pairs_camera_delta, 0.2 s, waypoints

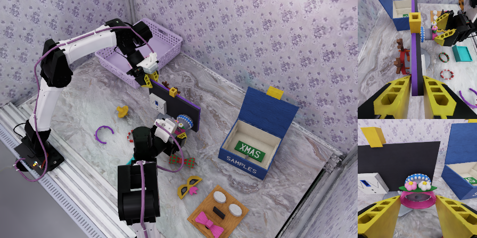R -12 41 1113, 60 -47 65, 78 53 -33, 60. L -101 -134 1161, 53 79 32, -65 61 -45, 18. Camera 1057, -1 -57 -82

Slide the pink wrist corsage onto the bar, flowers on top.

R: position x=+2 y=-6 z=+4 rotation rx=+5.5 ry=+4.2 rz=-3.1 grip=-40 | L: position x=+0 y=+0 z=+0 rotation rx=+0.0 ry=+0.3 rz=-0.4 grip=-1
